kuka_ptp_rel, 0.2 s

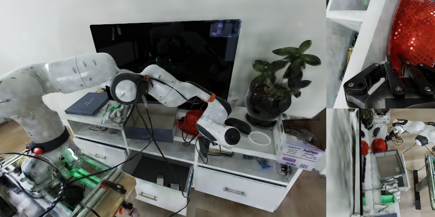R joints -46 83 -14 -54 78 115 -45, 566 -489 517, 66 41 -63, 49 41 77, 18. Camera -185 -631 1190, 72 43 -55, 48 -88 -7

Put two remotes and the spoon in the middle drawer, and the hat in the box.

PTP_REL {A1 0.15, A2 0.13, A3 -0.18, A4 0.33, A5 -0.11, A6 0.05, A7 0.43}
GRIP(18.5)
